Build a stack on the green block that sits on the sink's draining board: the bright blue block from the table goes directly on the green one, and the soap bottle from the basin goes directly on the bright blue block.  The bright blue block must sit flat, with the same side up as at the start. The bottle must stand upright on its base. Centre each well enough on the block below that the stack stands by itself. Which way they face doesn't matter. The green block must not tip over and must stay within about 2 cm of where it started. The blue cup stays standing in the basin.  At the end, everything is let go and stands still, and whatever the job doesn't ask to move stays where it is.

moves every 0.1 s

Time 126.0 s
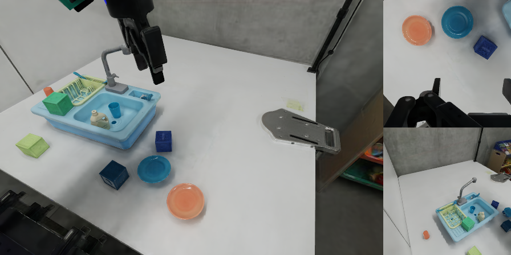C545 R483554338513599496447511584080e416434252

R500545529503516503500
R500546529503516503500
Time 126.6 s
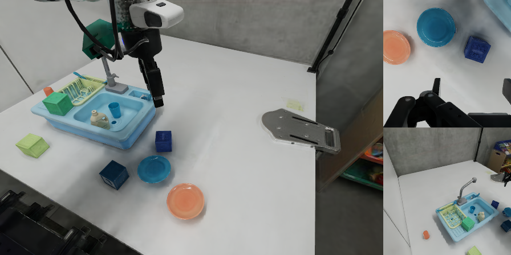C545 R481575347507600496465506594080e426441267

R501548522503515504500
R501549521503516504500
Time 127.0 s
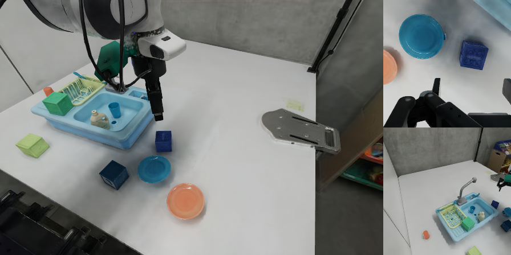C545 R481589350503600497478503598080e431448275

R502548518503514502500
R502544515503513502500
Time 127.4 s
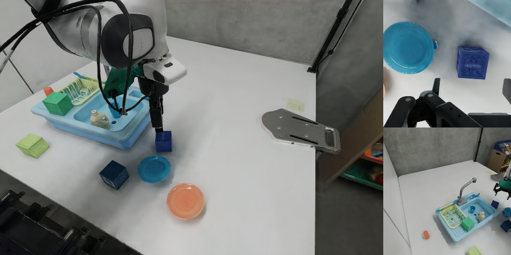C545 R480601352500600498488502599080e436454282

R503524511502505500500
R503519510502504500500
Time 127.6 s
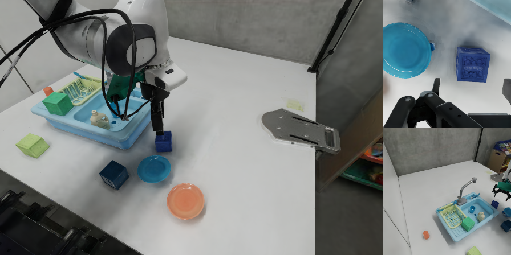C545 R480605353500600499490501599080e437457284

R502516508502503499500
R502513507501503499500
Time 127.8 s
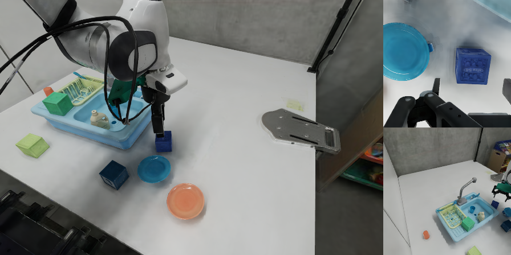C545 R480608353500600499490501600080e438458285

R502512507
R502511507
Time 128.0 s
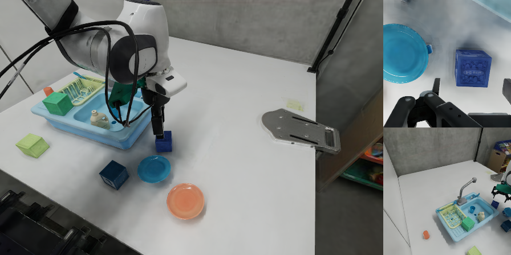C545 R480609354499600499491501600080e438460286

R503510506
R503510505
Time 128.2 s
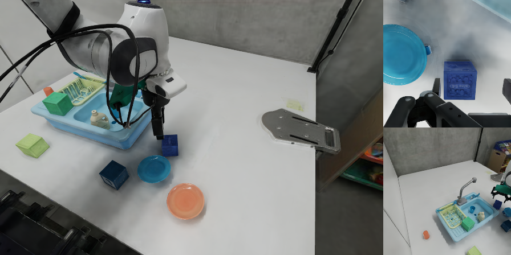C545 R480611354499600499491501600080e439460287

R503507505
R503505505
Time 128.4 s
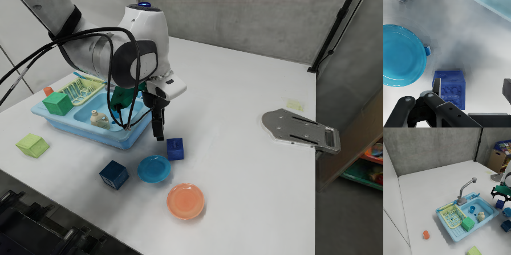C545 R480612354499600499491501600080e439461288

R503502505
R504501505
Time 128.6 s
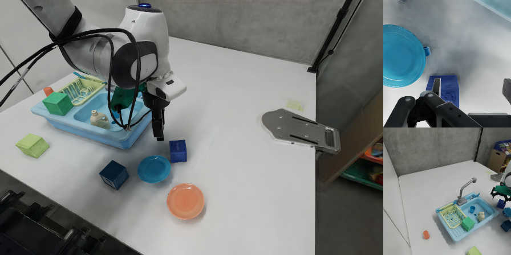C545 R480612354499600499491501600080e439461288

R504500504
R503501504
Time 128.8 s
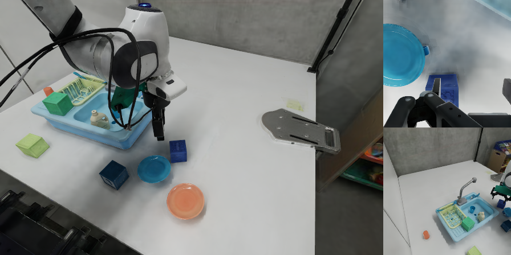C545 R480612355500600499491501600080e439461288

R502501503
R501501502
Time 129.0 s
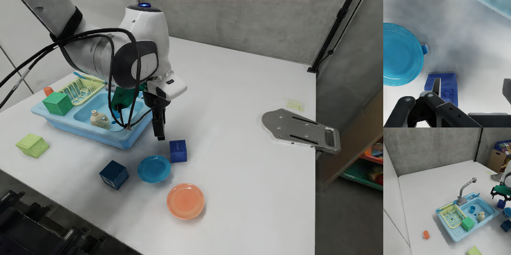C545 R481612355500600499492501600080e439462288

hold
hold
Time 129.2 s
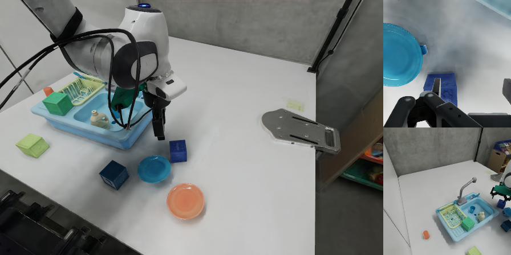C545 R481612355501600500492500600080e439462288

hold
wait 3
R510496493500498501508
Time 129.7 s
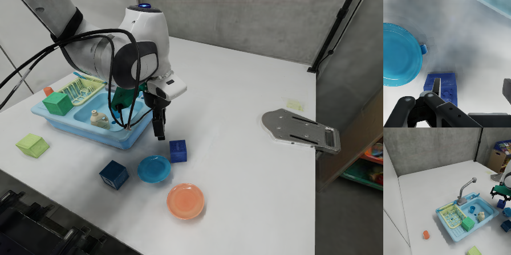C545 R481612355501600500493500600081e439462288

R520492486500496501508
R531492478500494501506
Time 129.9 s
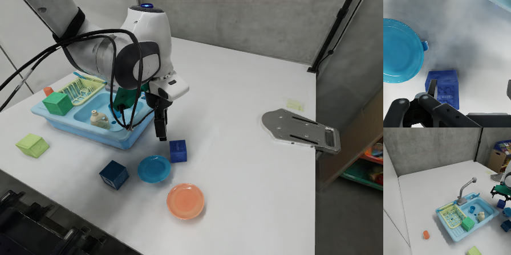C545 R484612354501600500492500600088e440462288

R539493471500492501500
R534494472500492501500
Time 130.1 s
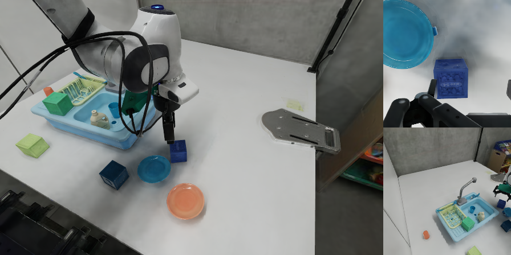C545 R490612350501600500490500600088e442462286

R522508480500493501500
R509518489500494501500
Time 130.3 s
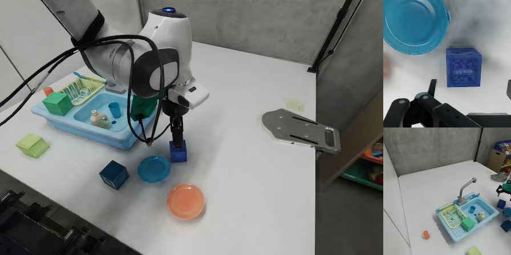C545 R494612347501600500489500599088e445462285

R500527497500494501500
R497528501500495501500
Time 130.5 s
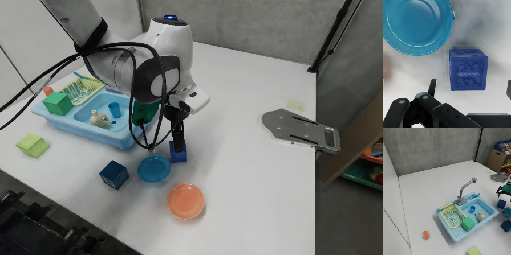C545 R494615346501600500488500599088e445463285

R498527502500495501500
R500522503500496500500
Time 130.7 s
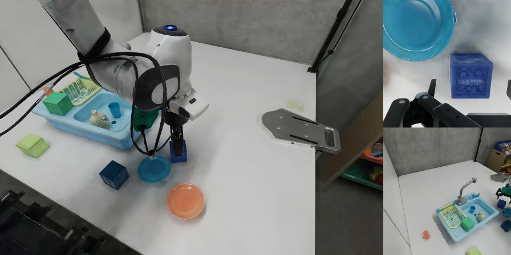C545 R493620346500600500488500599088e447467287

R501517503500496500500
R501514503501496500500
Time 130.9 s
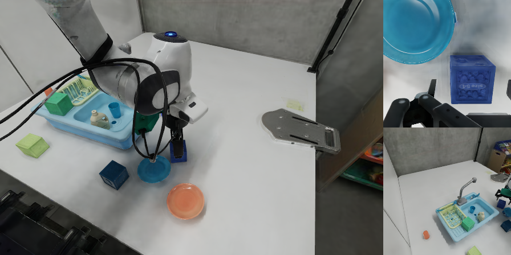C545 R493622346500600500487500599088e448469288

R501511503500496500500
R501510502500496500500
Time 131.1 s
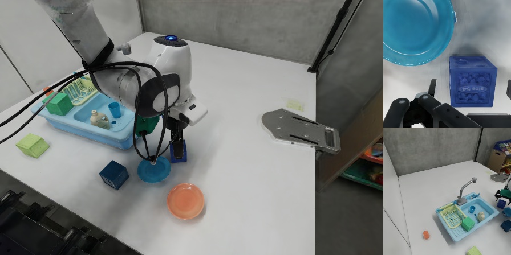C545 R493624346500600500487500599088e448470289

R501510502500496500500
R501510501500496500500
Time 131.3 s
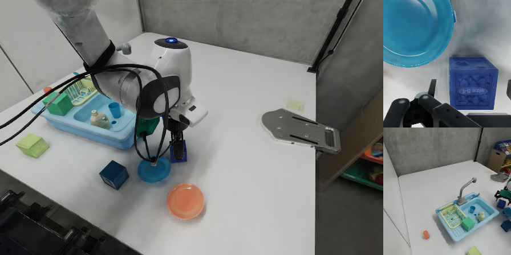C545 R493625346500600500487500599088e449471289

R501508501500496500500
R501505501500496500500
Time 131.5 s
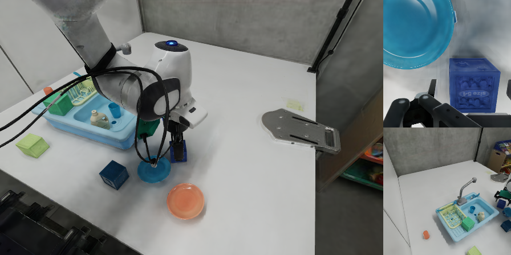C545 R493627346500600500487500599088e449472290

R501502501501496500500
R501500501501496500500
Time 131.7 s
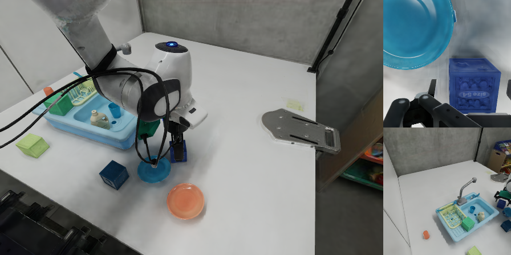C545 R494627347500600500487500599088e449472290

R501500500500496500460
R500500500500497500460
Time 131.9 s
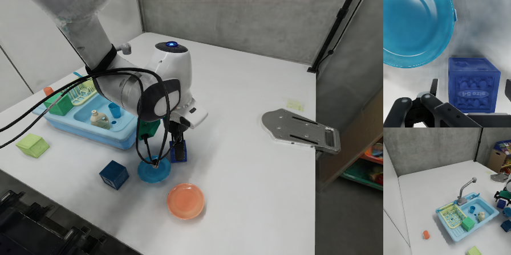C545 R494627347500600500485500599080e449472290

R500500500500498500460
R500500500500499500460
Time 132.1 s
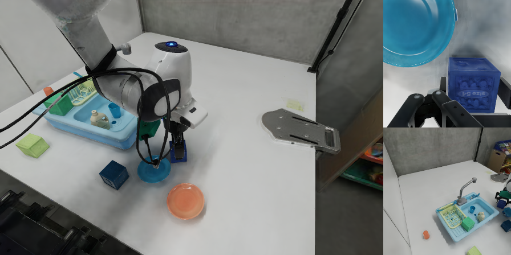C545 R494627347500600500484500599062e449472290

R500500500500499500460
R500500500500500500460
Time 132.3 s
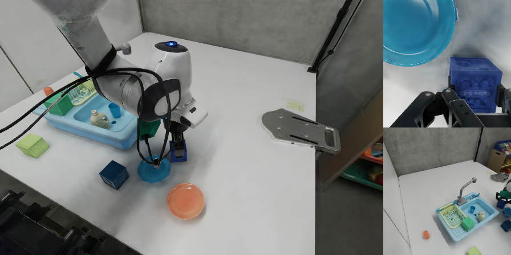C545 R494627347500600500484500599047e449472290

R500500499500500501460
R500500500500500501460
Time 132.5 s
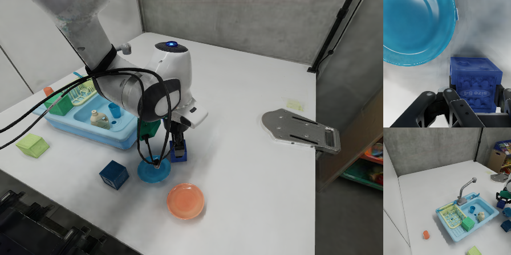C545 R494627347500600500484500599046e449472290

R500500500500500500460
R500500500500500500460
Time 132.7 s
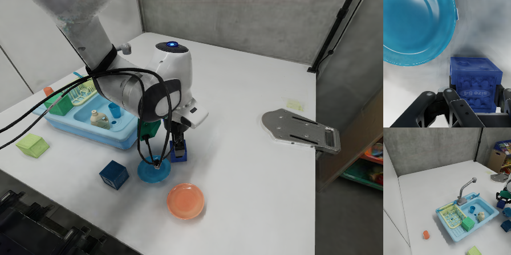C545 R494627347500600500484500599046e450472289

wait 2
R500487500
R500473500
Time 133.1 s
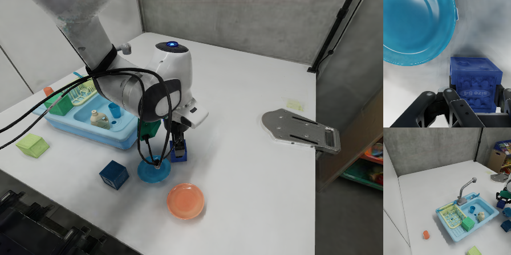C545 R494627347500600500484500599046e450472289

R499451499500501500490
R498431498499502501490
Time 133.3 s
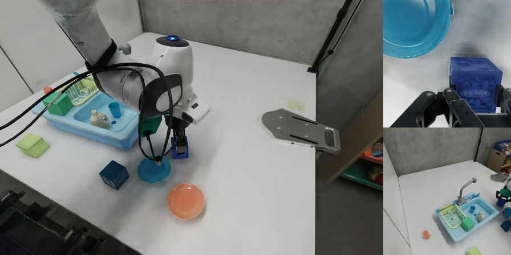C545 R496622349501600501484499599046e449469288

R489417495499504501490
R481410493498506502490
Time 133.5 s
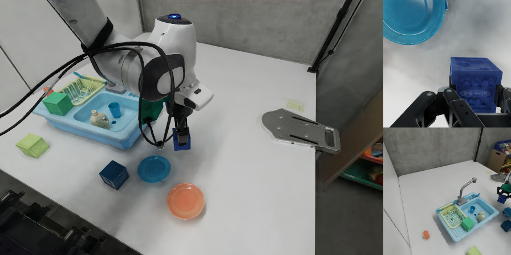C545 R497612350502600501484499599046e446464285

R478432490498506502490
R466439492498507502490
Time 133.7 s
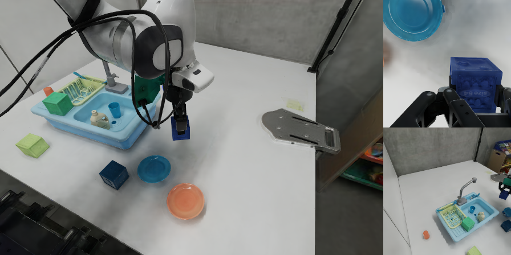C545 R496601350502600501485499599046e442457281

R455443495499508502490
R447452498499509502490
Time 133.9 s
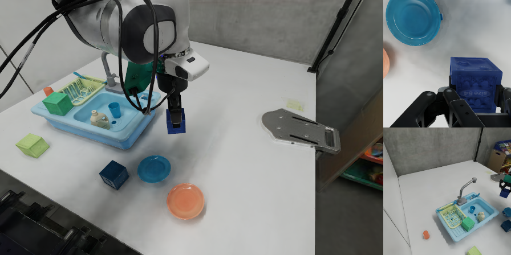C545 R491594351502600501487499599046e438453278

R443456501499508502490
R442462500499508502490
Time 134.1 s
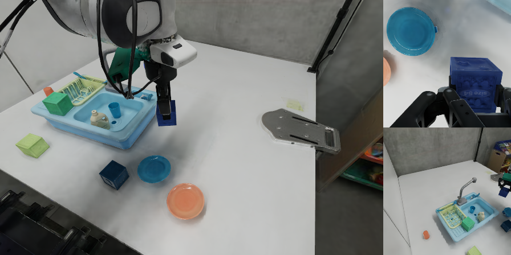C545 R485589353502600501489499599046e434449276

R456473496499507502490
R457479496499507502490
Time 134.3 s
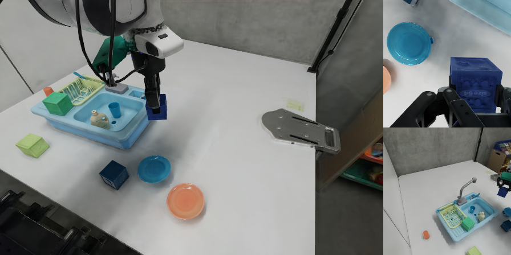C545 R479585354502600501490499600046e430447275

R455483497499508502490
R449484499499508502490
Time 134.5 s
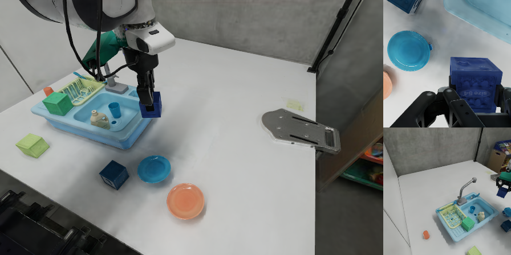C545 R474584355502600501492499600046e428445274

R457486498499507502490
R455487499499507502490
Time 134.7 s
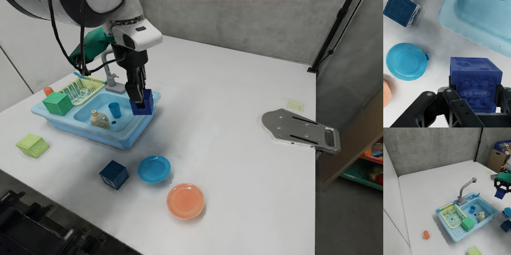C545 R468583357501600501494499600046e426444273

R454489499499508502490
R449490500499508502490
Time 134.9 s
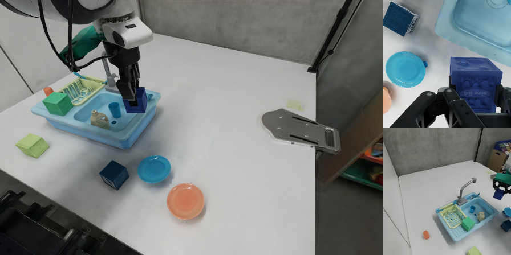C545 R463582358501600501495499600046e424444273

R458491498499507502490
R457492499499507501490
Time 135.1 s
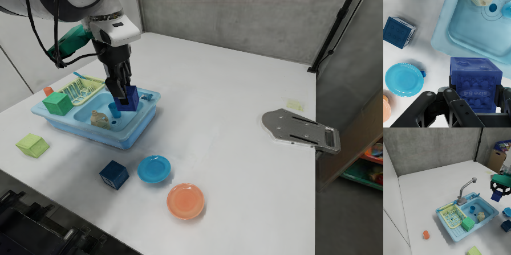C545 R456582360501600501497499600046e422443273

R456493499499507501490
R451493501499508501490
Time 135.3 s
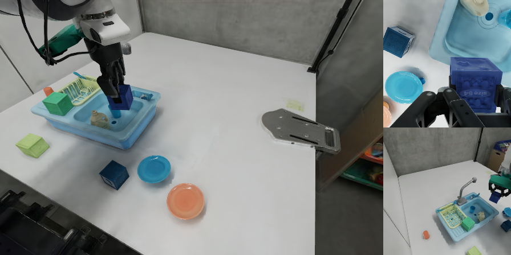C545 R451582361501600501499499600046e421443274

R460493499499507501490
R459493500499507501490
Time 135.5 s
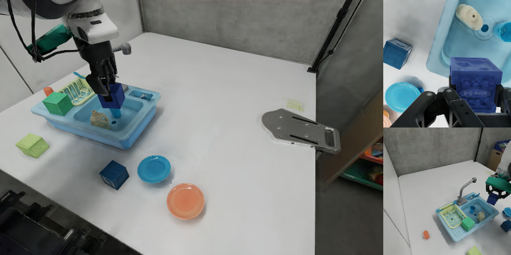C545 R445582362500600501500499600046e419443274

R458493500499507500490
R453494501499508500490
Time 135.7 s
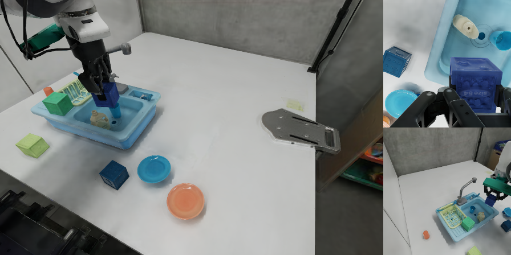C545 R440582364500600501502499600046e417443274

R462494498499506500490
R461494499499506500490
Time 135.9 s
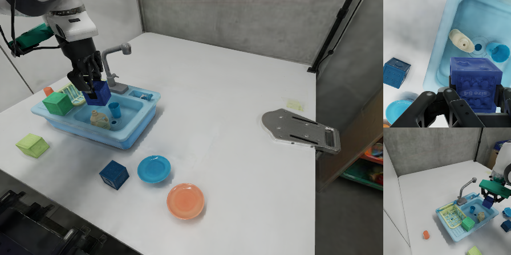C545 R433582365500600501504499600046e416443275

R461494499499507500490
R456494501499507500490
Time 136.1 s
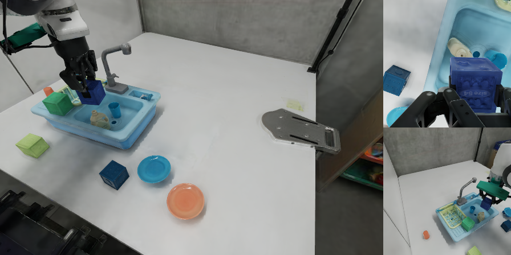C545 R430582366499600501505499600046e415443275

R465494499499506499490
R463495501499506499490
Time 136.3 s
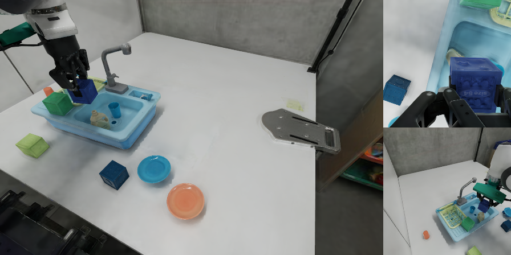C545 R423582367499600501507499600046e413443276

R462495503499507499490
R457495505499507499490
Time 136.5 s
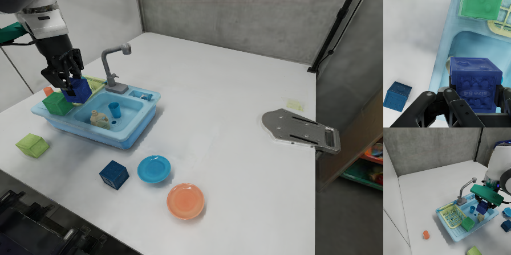C545 R417582368500600501509499600046e411443276

R467496504499506499490
R465496506499506500490
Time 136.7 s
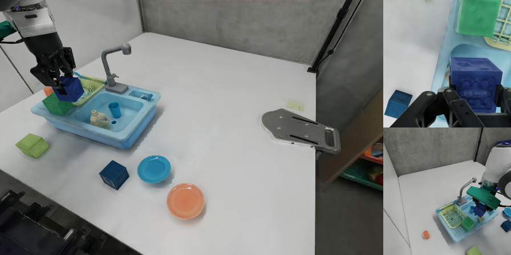C545 R411582369500600501510499599046e410443276

R465498507499506500490
R464499508498506500490
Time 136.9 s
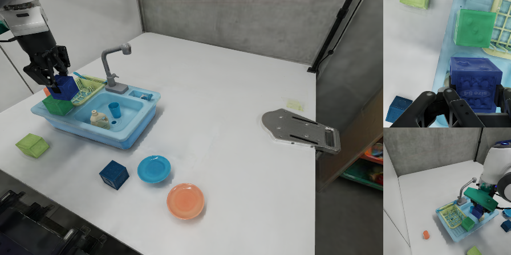C545 R406581370499600502512498599046e408443277

R467500507498506499490
R471500506498505499490
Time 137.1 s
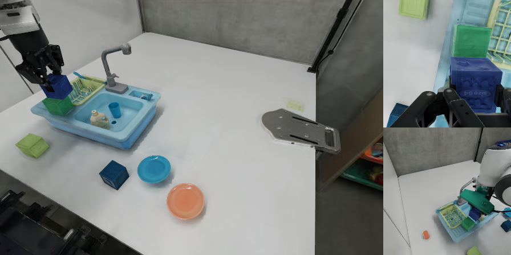C545 R401581372499600502513498599046e407444278

R476500505498505499490
R480499503498504499490
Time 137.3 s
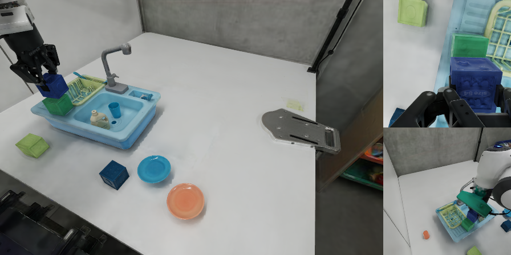C545 R398582372499600502514498599046e406444278

R484499502497504499490
R486499501497504499490
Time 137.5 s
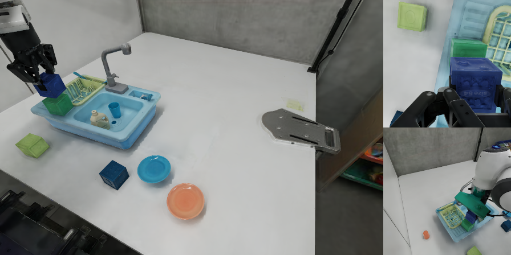C545 R395582373500600502514498599046e406444279

R487499501498504500490
R488499500498503500490
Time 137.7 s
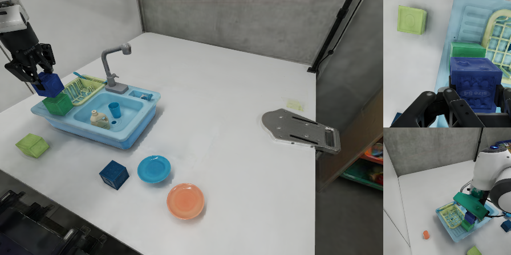C545 R394582374499600502514498599046e405445279

R488499500498503499490
R488499500498503499490
